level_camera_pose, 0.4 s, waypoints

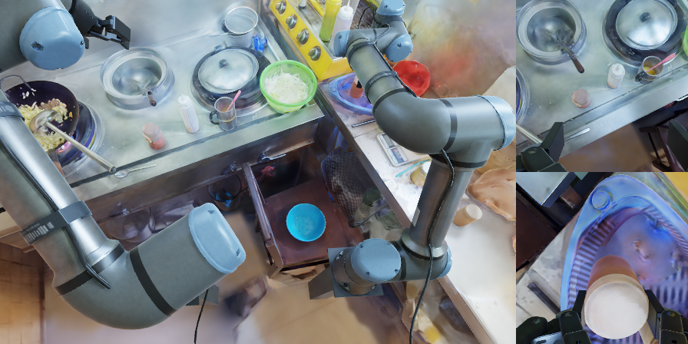R 406 868 852, 0 100 0, 38 -1 92, 52. L -344 453 557, 2 89 46, 100 -1 -4, 88. Camera 999, -1 89 46, 100 1 0
R601717463500600500538499592052 L414613389502589546600499496088

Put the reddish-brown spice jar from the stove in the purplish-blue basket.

R601726463500600500537500593012
